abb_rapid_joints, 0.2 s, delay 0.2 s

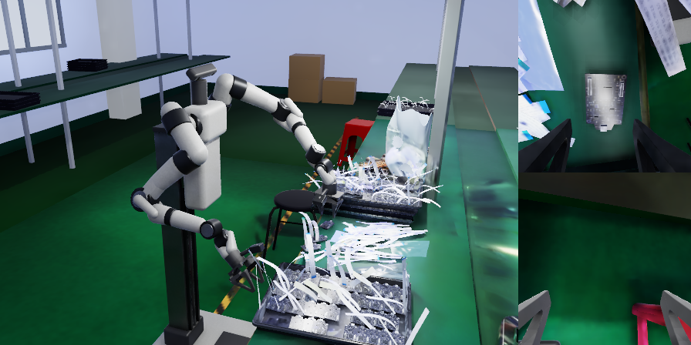R joints 48 28 16 -137 6 36 -3, 379 -306 -52, 75 -12 -65, 3 -98 21, 89. L joints -61 27 -76 -82 -6 35 -63, 526 93 60, -1 0 -100, -98 19 1, 50. Torso joints 695. Base. Camera 874 -1573 846, -34 88 -34, 93 36 0
T_ROB_R: MoveAbsJ [48.1,28.2,15.8,-136.9,5.6,36.1,-3.1], vmax, fine, tool0;
T_ROB_R: g_MoveTo 89.4;
T_ROB_L: MoveAbsJ [-60.9,27.2,-75.5,-82.3,-6.1,34.8,-62.6], vmax, fine, tool0;
T_ROB_L: g_MoveTo 49.5;
Set_torso [695.4];
Set_base [0.0,0.0,0.0];

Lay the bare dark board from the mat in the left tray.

T_ROB_R: g_MoveTo 89.2;
T_ROB_L: MoveAbsJ [-59.6,27.2,-75.5,-81.3,-7.4,34.1,-62.8], vmax, fine, tool0;
T_ROB_L: g_MoveTo 54.8;
